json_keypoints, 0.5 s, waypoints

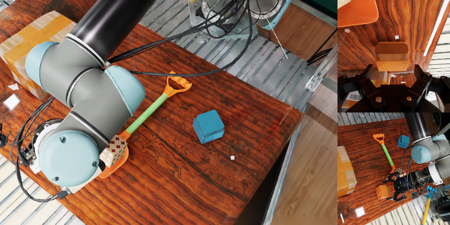R 708 -67 71, -9 -61 -78, 99 -15 0, 86. Camera 774 341 745, -40 -28 -87, -62 78 4
{"arm": {"points": [719.0, 6.2, 165.2, 655.3, -59.4, 71.1, 760.4, -75.6, 71.3]}}

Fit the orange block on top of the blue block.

{"arm": {"points": [719.2, 5.7, 130.5, 674.6, -63.0, 36.8, 739.8, -73.1, 36.5]}}
